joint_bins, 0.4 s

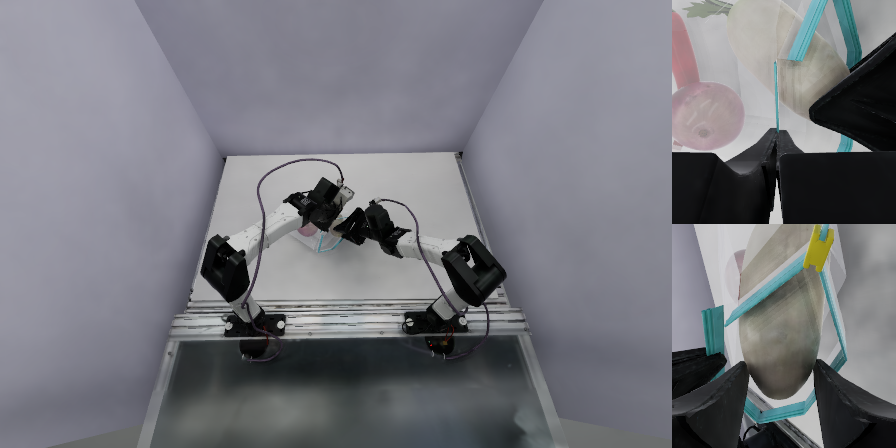R joints 38 91 44 14 -9 71, 303 6 113, 56 64 -53, -17 -54 -82, 46. L joints -41 97 82 -44 -4 3, 312 55 147, 42 -28 -86, -66 -75 -8, 1. Camera -152 13 951, 50 1 -87, -1 -100 -2

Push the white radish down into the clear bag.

140 136 125 144 152 135 102 128 128 128 128 128 128 0
